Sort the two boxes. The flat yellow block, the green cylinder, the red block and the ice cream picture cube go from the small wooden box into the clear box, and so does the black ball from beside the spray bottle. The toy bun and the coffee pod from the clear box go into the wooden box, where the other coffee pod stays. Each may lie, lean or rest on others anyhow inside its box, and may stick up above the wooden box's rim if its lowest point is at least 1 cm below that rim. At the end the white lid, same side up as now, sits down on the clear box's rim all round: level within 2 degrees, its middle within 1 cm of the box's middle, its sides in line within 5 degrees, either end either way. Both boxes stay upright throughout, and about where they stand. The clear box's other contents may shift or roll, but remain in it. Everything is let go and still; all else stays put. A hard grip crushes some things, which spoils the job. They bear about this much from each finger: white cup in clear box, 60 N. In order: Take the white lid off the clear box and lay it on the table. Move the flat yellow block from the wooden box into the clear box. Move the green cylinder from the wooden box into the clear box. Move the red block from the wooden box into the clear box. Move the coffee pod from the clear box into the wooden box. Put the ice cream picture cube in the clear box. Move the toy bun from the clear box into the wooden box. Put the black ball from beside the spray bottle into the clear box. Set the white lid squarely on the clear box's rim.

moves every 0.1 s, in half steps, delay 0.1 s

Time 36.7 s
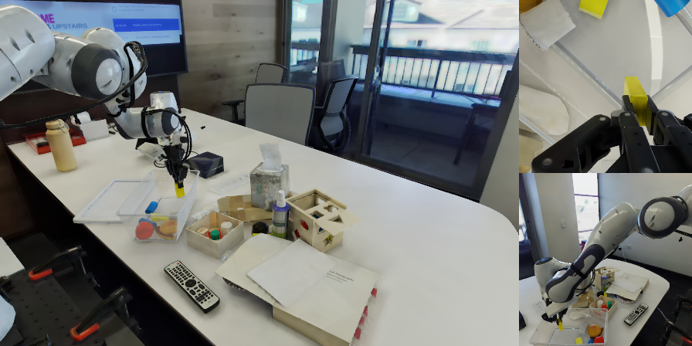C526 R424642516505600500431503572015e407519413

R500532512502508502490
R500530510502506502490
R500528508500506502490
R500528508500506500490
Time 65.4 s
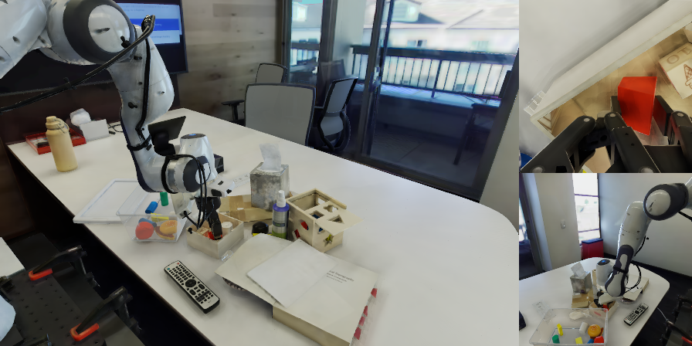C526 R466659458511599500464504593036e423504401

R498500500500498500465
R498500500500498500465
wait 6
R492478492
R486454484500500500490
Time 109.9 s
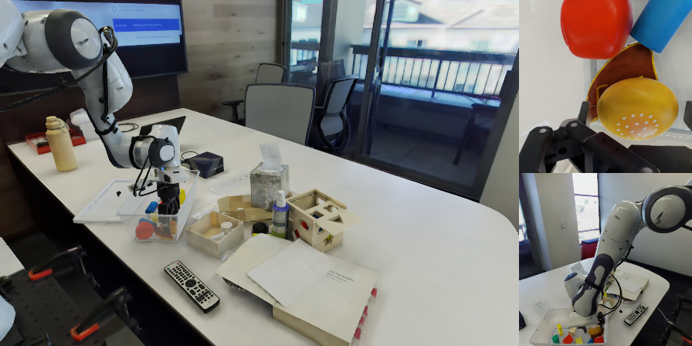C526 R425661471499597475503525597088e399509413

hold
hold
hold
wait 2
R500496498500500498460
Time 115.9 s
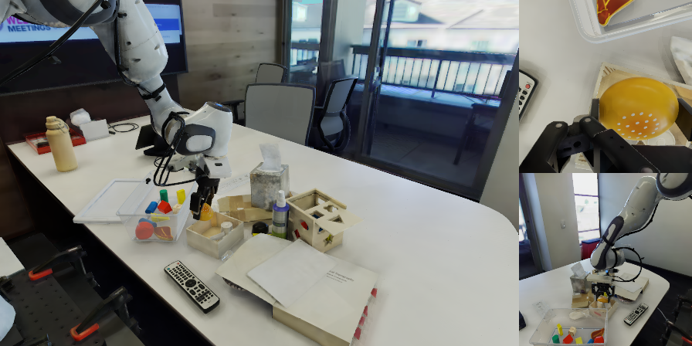C526 R455637460477597504531503595071e421489393

R524514530510506498490
R524514528510506500490
R520514522508504500490
R516512514
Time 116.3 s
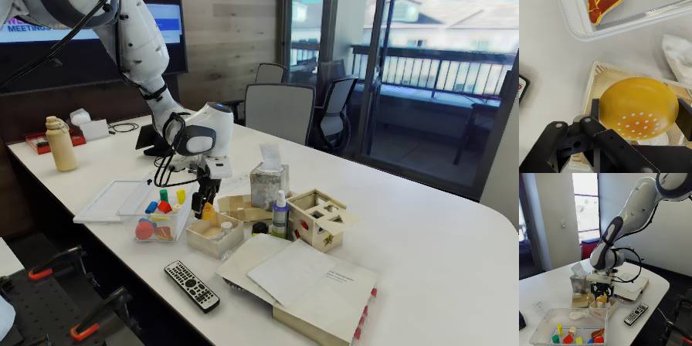C526 R456638462477597507532500595071e421490393

R508508508
R502502506
R498498504
R496496502
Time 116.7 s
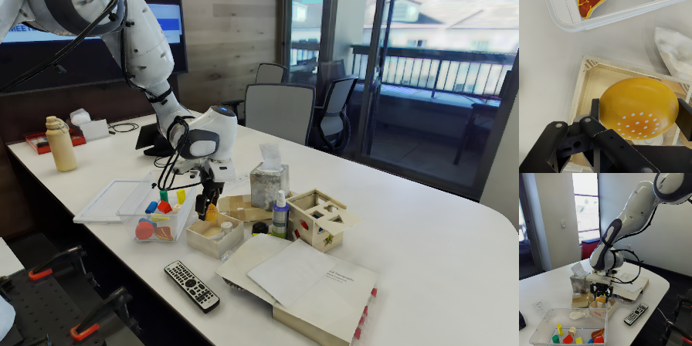C526 R458640464477597510533498594071e423492393

R496496498
R498496496
R498496496
R498496496
R498496494
R498496494
R498496494
R500508494500496500490
R500518492500494500490
R502530492502494500490
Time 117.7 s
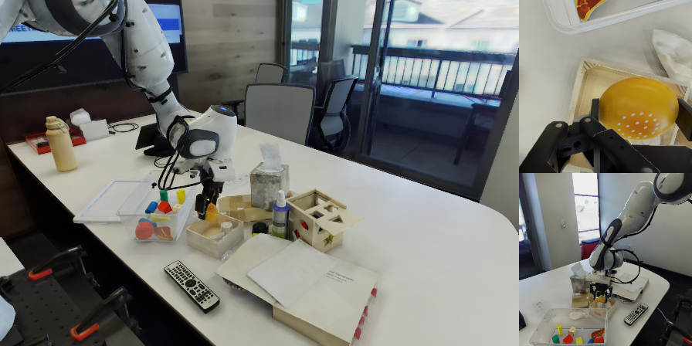C526 R458640464477597510532498595071e423492394

R502540492
R504548494
R504550498
R504550502
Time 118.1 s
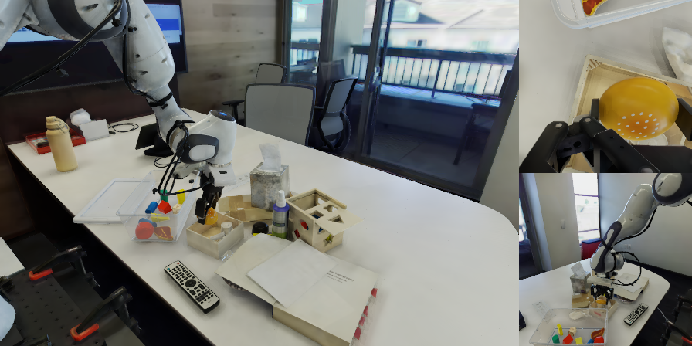C526 R457643463477597509530498595071e424494394

R506548508
R506538512
R508536514
R508532514
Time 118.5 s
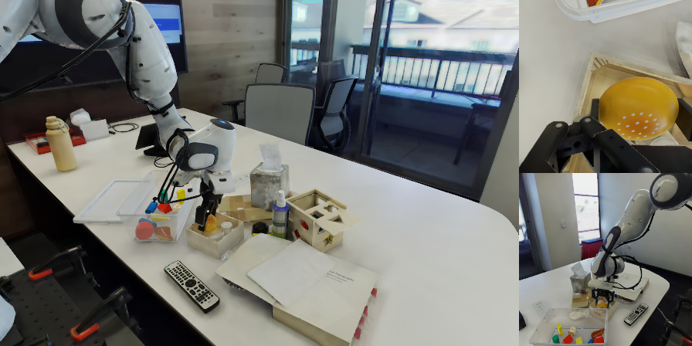C526 R457648462477597508530499595071e425497396

R508532512
R506528512
R506528512
R506528510
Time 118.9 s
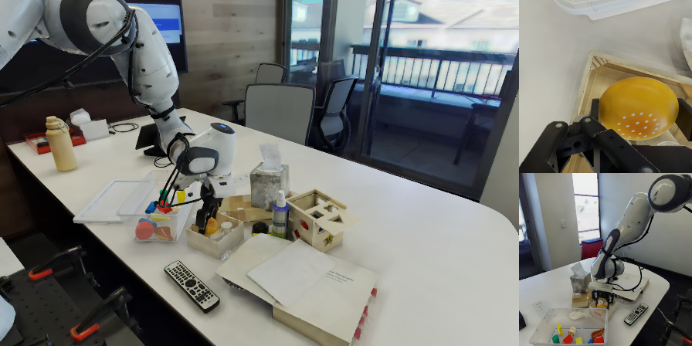C526 R457651462477597508530499595071e426499396

R506530510
R504528510
R504524510
R506518510
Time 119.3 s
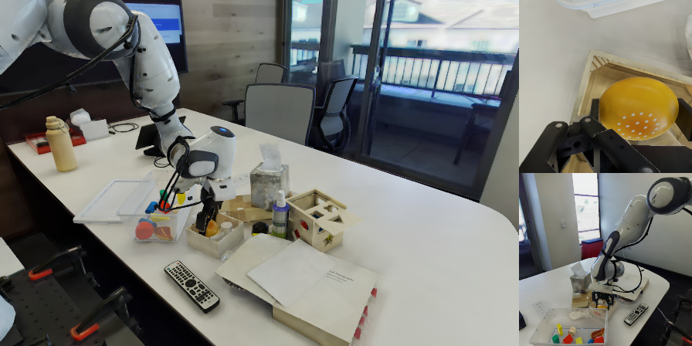C526 R457654462477597508530499595071e426501397

R506514510
R506512510
R506512508
R504510506
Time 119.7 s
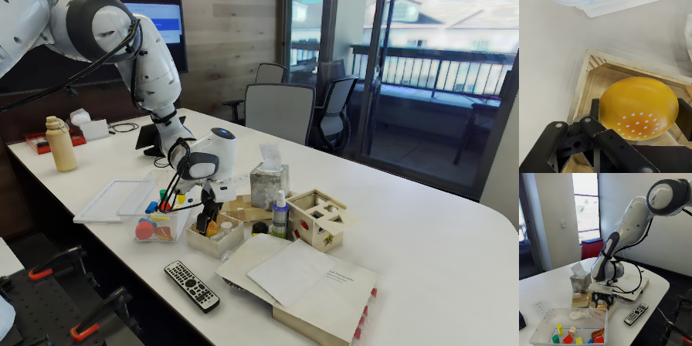C526 R457655462477597509530498595071e427502397

R502506504
hold
hold
hold
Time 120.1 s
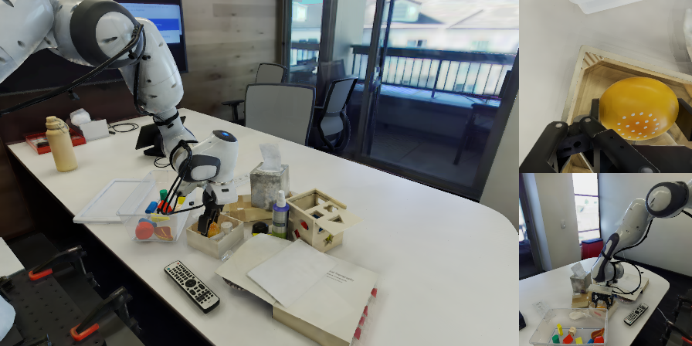C526 R458656463477597510530497595071e428504397

hold
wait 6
R498498498498498500514
R498498498498498500507
R498498498498498500507
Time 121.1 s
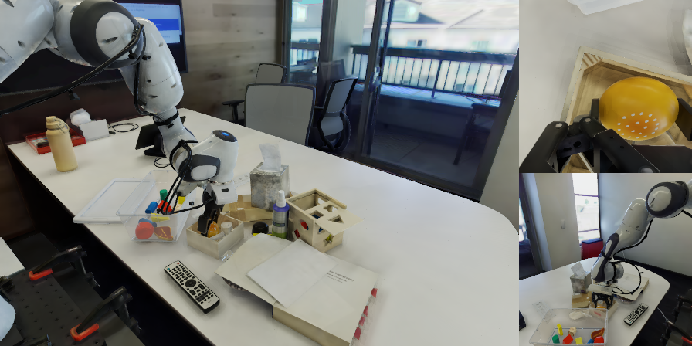C526 R458656463477597510530497595074e428504397

hold
hold
hold
R500498496
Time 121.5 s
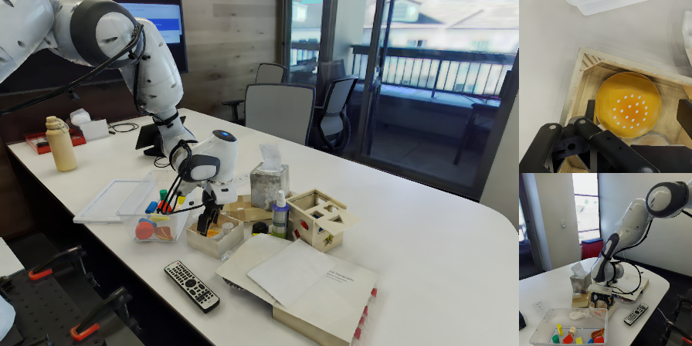C526 R458656463477597510530497595078e428504397

R502498496
R502498496
R504498496
R502482492
R500468490
R506436492500510496500
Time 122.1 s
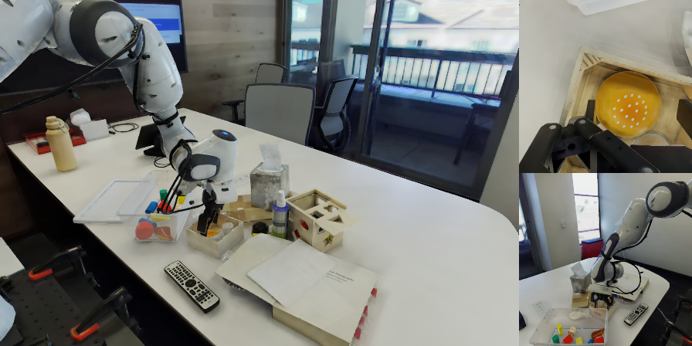C526 R458655463477597510530497595078e427503397

R510408492500520492500
R536402492500532490500
R558406496502540486500
R574434498502540488500
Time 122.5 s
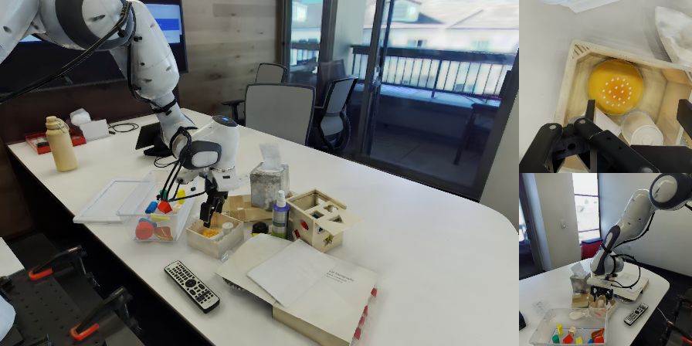C526 R463644464482598512536495593078e425496395

R582462498502536488500
R568486498502530492500
R574504506502528494500
R580512514504526494500
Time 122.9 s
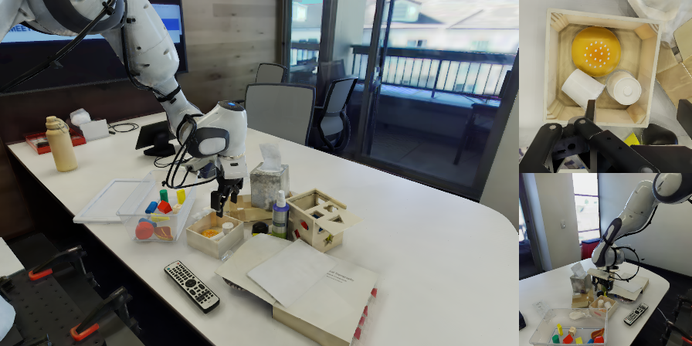C526 R475636463489598514548493587078e424492393

R576518518504522494500
R572526520504522496500
R564532520504522496500
R556534518504522498500
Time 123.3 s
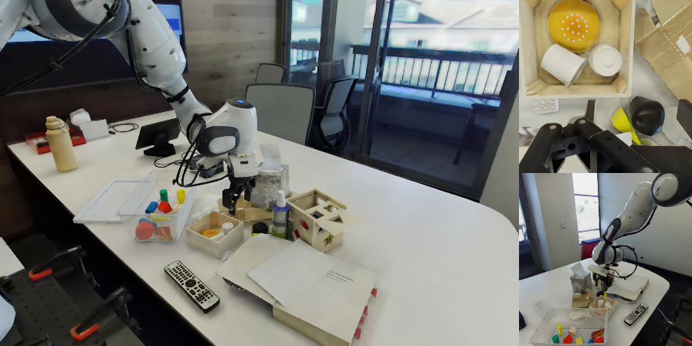C526 R485635464494599516554490583078e425494394

R550532518502520498500
R544530516502518498500
R534526516504514500500
R526528514504516500500
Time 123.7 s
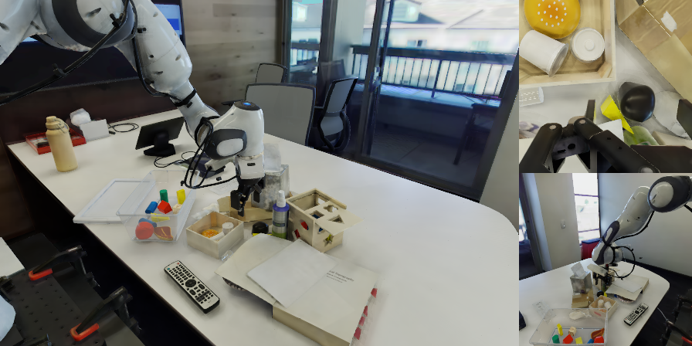C526 R492637465498599516559488580078e427498395

R522530512504518500500
R522532510504520498500
R524534508504520496500
R524534510504520496500
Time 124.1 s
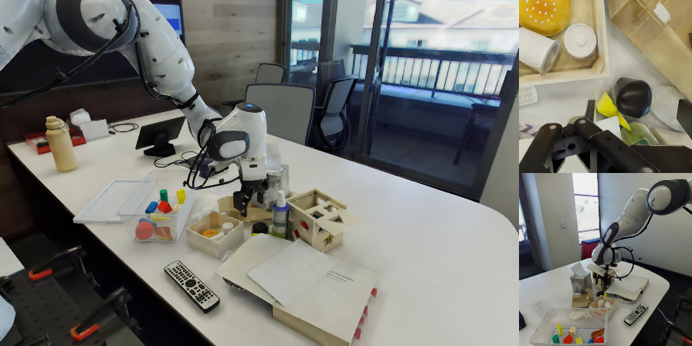C526 R494638465498599517562488578078e427500395

R520530510504516496500
R516526512504512496500
R512524512504510496500
R512522512504510496500
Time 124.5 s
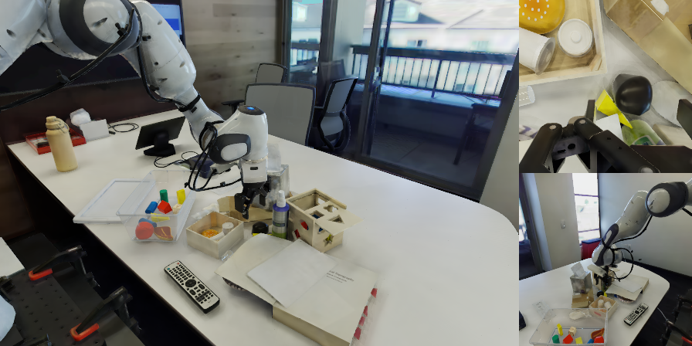C526 R496639465499599517565488575078e428501396

R510520512504510496500
R510520512504510496500
R508520510502508496500
R506514506
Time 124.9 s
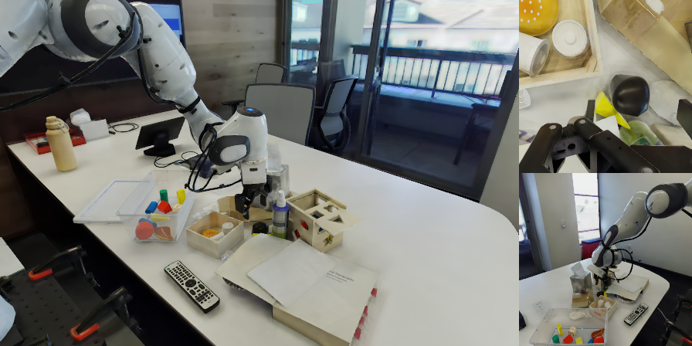C526 R496641466501598518567486573078e428503396

R504508504
hold
R502496500
R500494498
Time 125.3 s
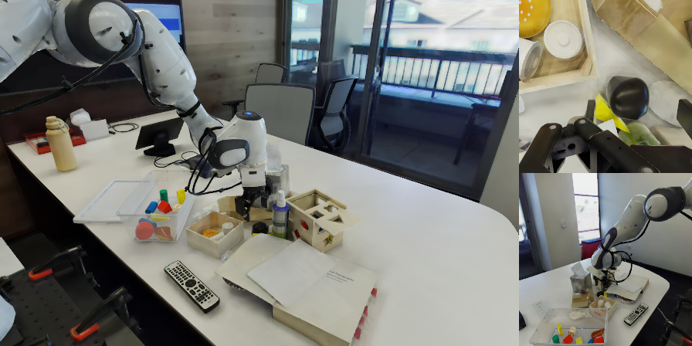C526 R497643467502598518568485572078e428505397

R498496498
R496496498
R496496498
R496496498
R496496498
R496498498
R496498498
R500508500500504504494
R504518504498510504494
R508530506498514506500
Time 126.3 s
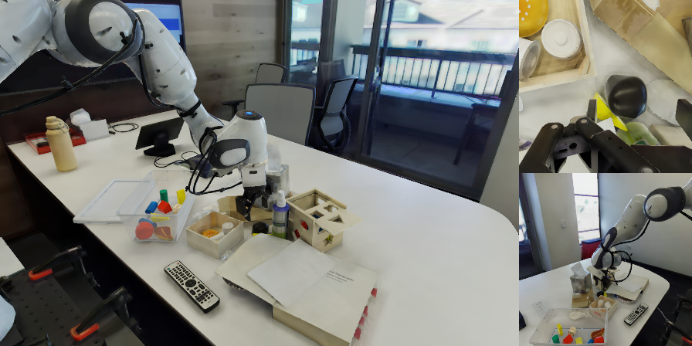C526 R497642467503598518568485571074e428505398

R510540508496514506500
R512550508498510506500
R510554510498506504500
R510554510
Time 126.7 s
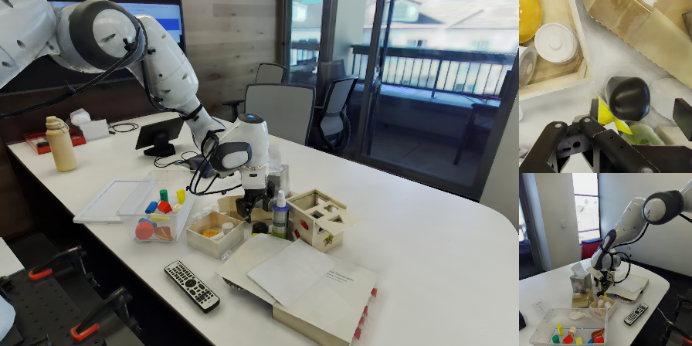C526 R498646467502598517573487567072e428508398

R510552510
R510540508
R510536508
R510532506
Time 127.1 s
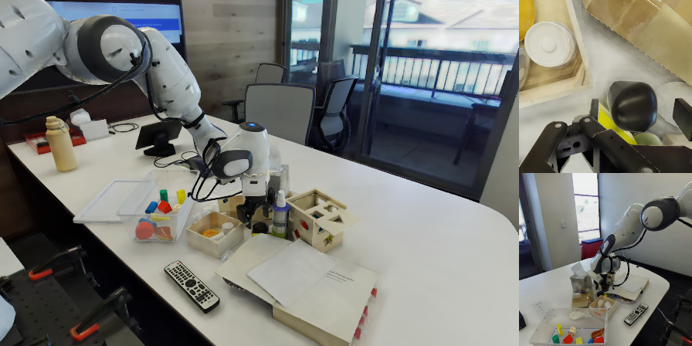C526 R498651468502599517573487567072e429513399

R508532506
R508526504
R508528504
R508528502
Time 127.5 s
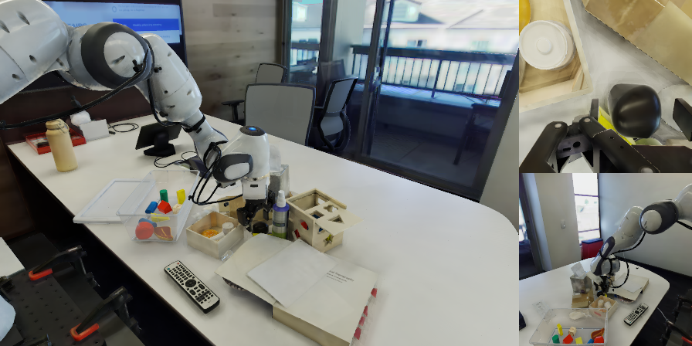C526 R498654468501599517573488567072e429515400

R506530502
R506526502
R508522502
R508516504
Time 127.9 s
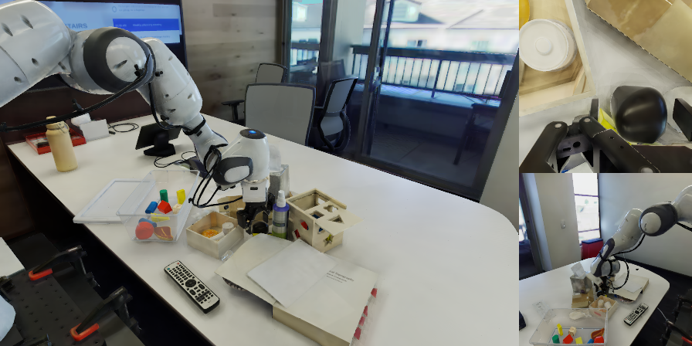C526 R498656468501599516573488567072e430517400

R510512504
R510512504
R508512504
R508512502
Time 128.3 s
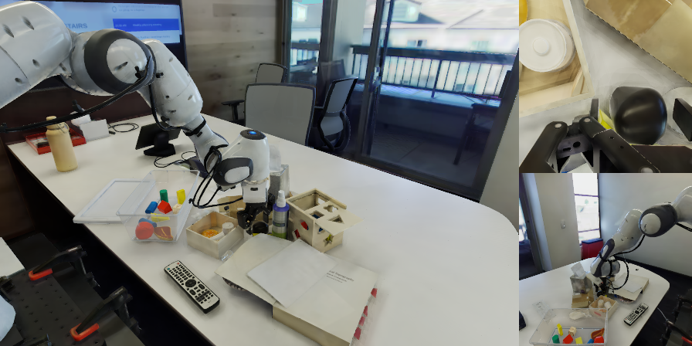C526 R498657468501599516573488567072e430518400

R504510500
R502506502
hold
R496498504
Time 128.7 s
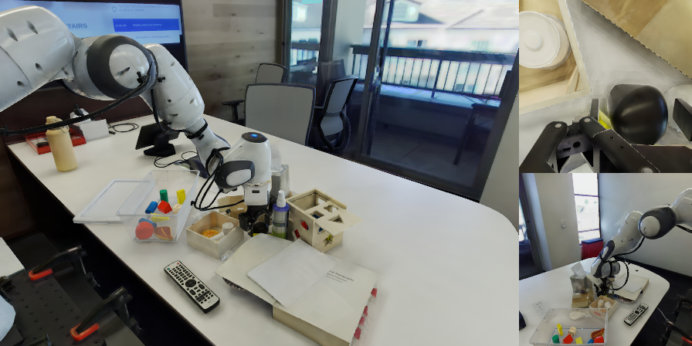C526 R499659468502599516574488566072e430520400

R496496502
R496496500
R496496500
R496498498
R496498498
R498496498
R498496498
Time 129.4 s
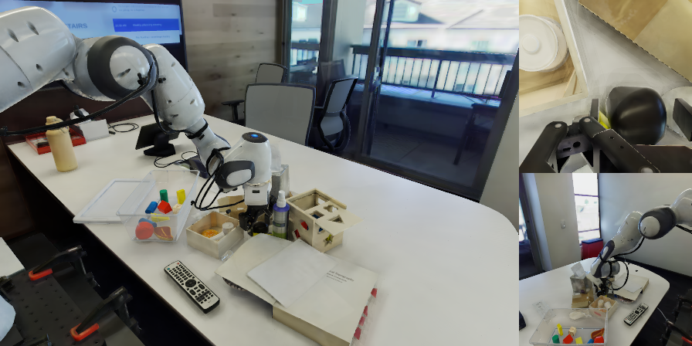C526 R499659468501599517574488566072e430520400

R496496500500500500460
R496494502500500500460
R496494502500500500460
R498494500500500500460
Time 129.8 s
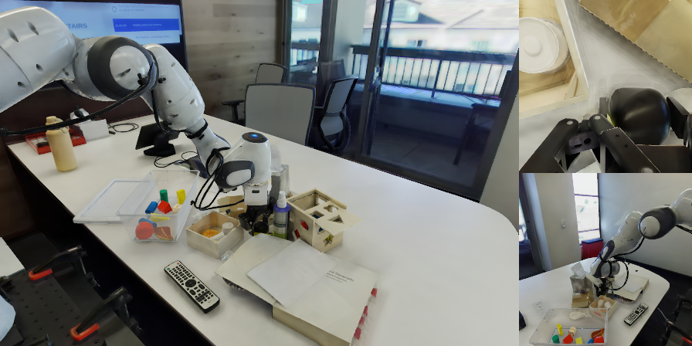C526 R499659469501599517574488566053e430520400

R494474490498500500460
R488452482498500500460
R480414482498494500460
R472378482498488500460
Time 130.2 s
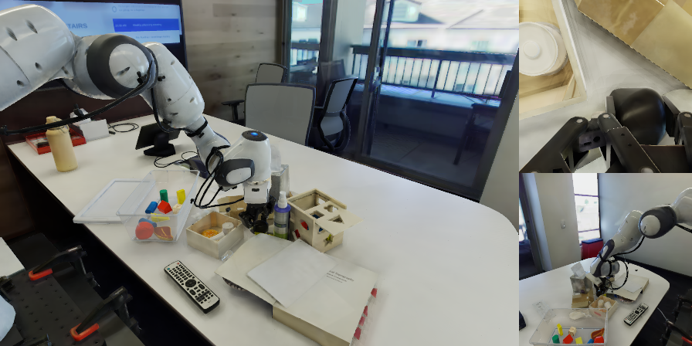C526 R499656469501598518574487566046e430518400

R446360488496480500490
R422354494496474498490
R400382494494474498490
R390414492492476498490
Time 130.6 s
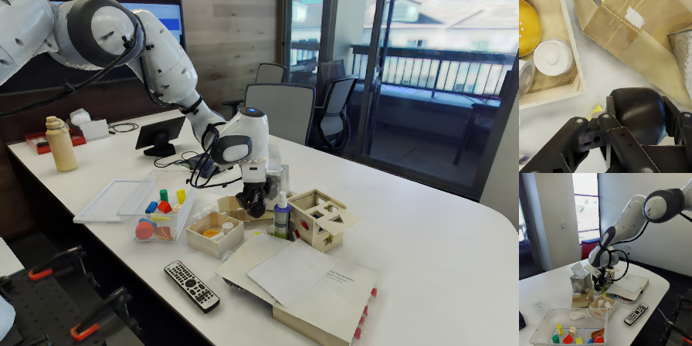C526 R495639472499598520570487570046e427504398

R390440488492478496490
R394460486492480496490
R400468488494480494490
R404470492494482494490
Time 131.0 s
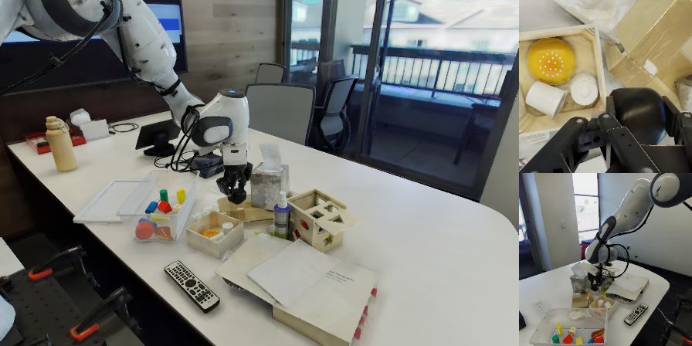C526 R479630475496598518564489576046e419493397

R408468496496482492490
R408468498498484492490
R408466500498486490490
R436474494500490490490
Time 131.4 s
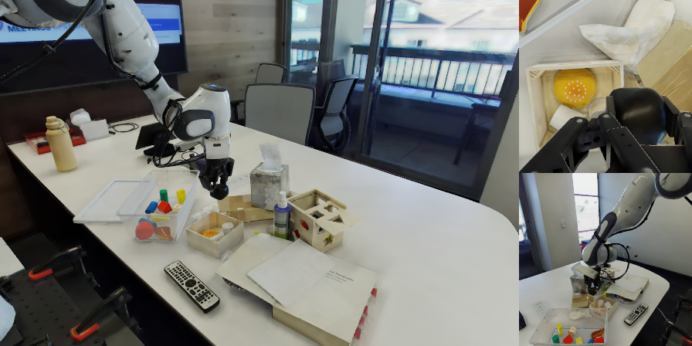C526 R464627477494599516558490581046e412488397

R436474496500490490490
R432474496500490492490
R422470500500490492490
R412470506500488492490
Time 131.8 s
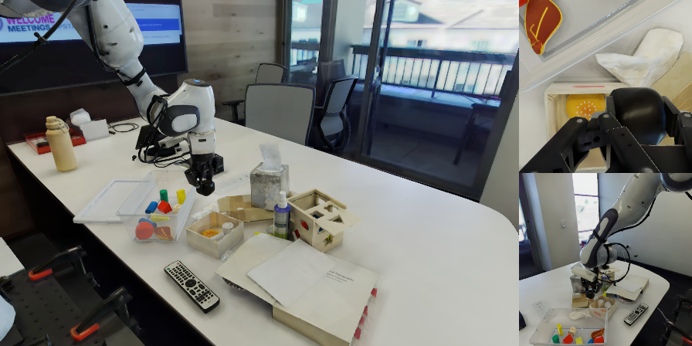C526 R455625479494599516553490584046e408485397

R406470510500488492490
R406472510500488492490
R410488510500486490490
R414504510500484490490
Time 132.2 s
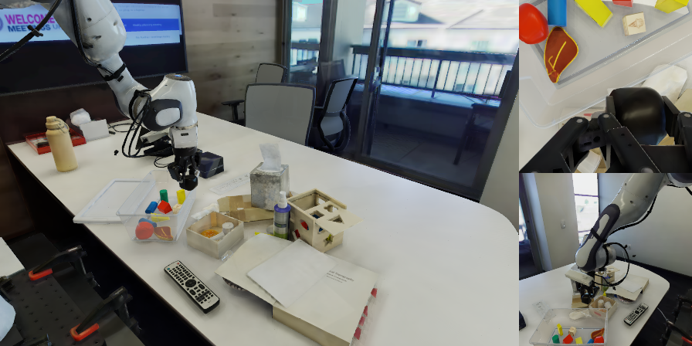C526 R439621483492599514547491588046e401481397

R430512506502486490490
R446536506502486492490
R460558504502484492490
R480582504502484492490
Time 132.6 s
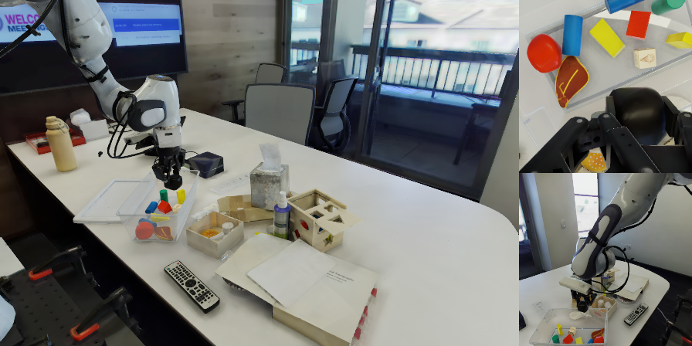C526 R426623485491599514541491591046e397481398

R492602504502482490490
R504582506502484490490
R512584510504484492490
R516582514504484494490
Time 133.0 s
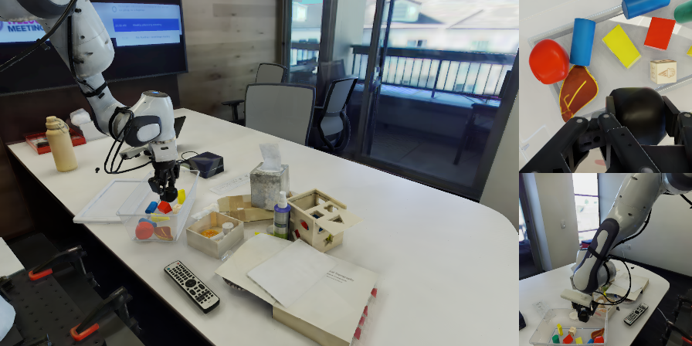C526 R422634483492599512537492593046e397486402

R516564514506486494490
R516566514506488494490
R514562514506488494490
R512554512504488494490
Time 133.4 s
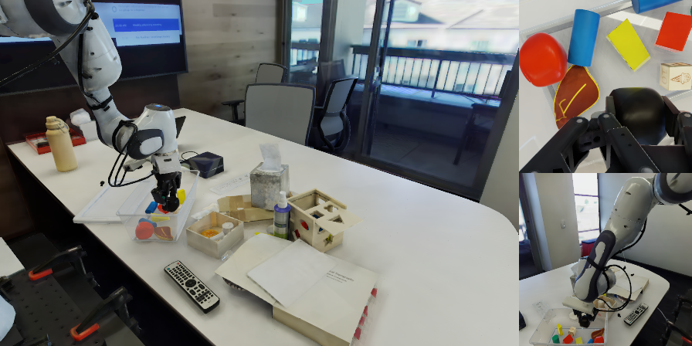C526 R422644483492599512533492594046e400494406

R512550512504490494490
R512544512506492494490
R512538512506492494490
R512532512506492494490
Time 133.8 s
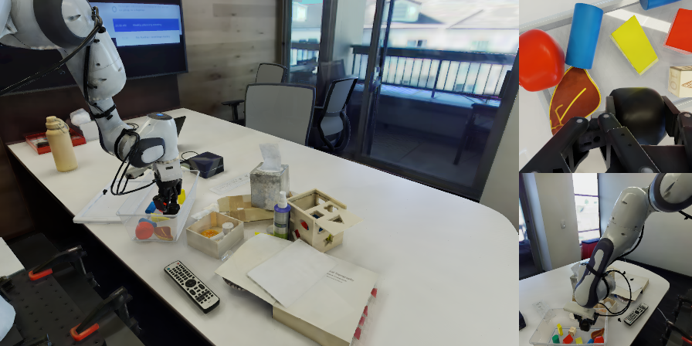C526 R422650483491599511531492595046e401498408

R512528510504492494490
R512528510504494494490
R512528508506494494490
R510530506506494494490
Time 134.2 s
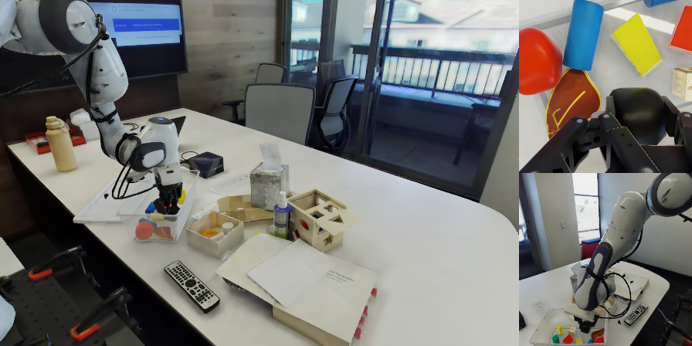C526 R422653483491599511531492595046e401501409

R510526506506494494490
R510520506504492494490
R512514508504492494490
R512510510504492494490
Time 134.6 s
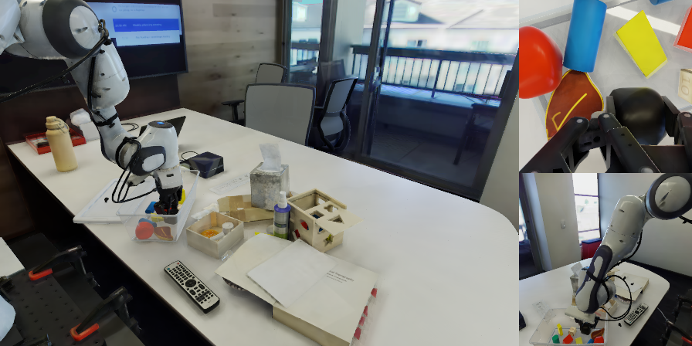C526 R422655483492599512531492595046e402503410

R512508508504492494490
R510508508504494494490
R510508506504494496490
R508508502
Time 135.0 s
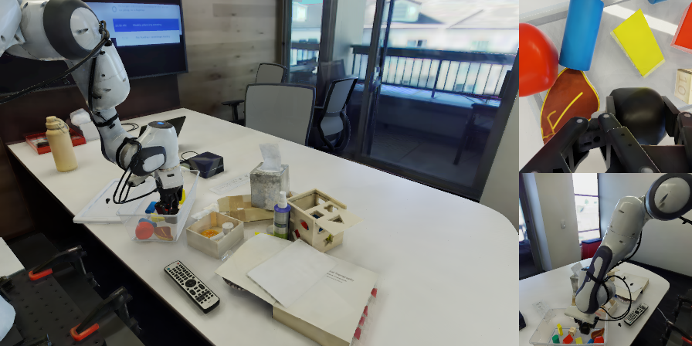C526 R423656484493599512530490595046e402503410

R504504502
R502502502
hold
R498498502
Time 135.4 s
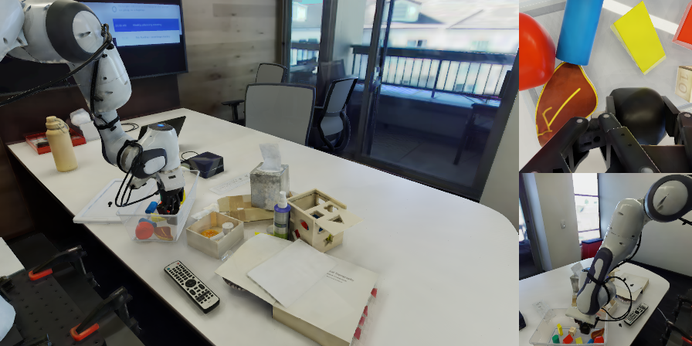C526 R424657484493599513528489595046e403504410

hold
hold
hold
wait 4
R496484494500500500519
